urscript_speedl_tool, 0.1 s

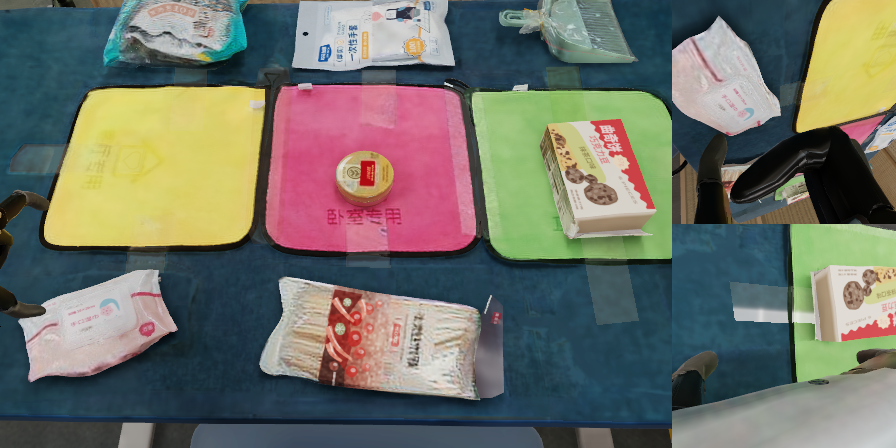R 392 588 312, -34 88 32, 5 -32 95, 104, tips 4 67 145, 4 161 145, -14 84 91, -31 83 84, -45 82 69. L -347 578 315, 52 79 32, -7 -34 94, 102, tips 12 63 141, 20 157 143, 32 81 98, 42 80 77, 56 83 63. Camera 695, -3 85 52, 100 3 0

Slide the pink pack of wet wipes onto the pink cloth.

speedl(in_tool([-0.039, 0.218, 0.085, 0.64, 0.13, 0.14]), a=5) # right
rq_move(0) # right
set_thumb([0.000, 0.000, 0.000]) # right
set_index([0.000, 0.000, 0.000]) # right
set_middle([0.000, 0.000, 0.000]) # right
set_ring([0.000, 0.000, 0.000]) # right
set_little([0.000, 0.000, 0.000]) # right
speedl(in_tool([0.062, -0.125, 0.006, 0.34, 0.41, -0.67]), a=5) # left
rq_move(0) # left
set_thumb([0.000, 0.000, 0.000]) # left
set_index([0.000, 0.000, 0.000]) # left
set_middle([0.000, 0.000, 0.000]) # left
set_ring([0.000, 0.000, 0.000]) # left
set_little([0.000, 0.000, 0.000]) # left
